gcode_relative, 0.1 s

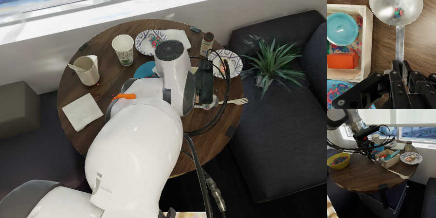R 457 -187 90, 10 -19 -98, -99 7 -11, 12. Camera 51 -113 861, 45 1 -89, 1 -100 0

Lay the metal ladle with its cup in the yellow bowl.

G91 G1 X-4.0 Y10.8 Z8.3 A0.4 B-0.6 C-2.8 S0.0
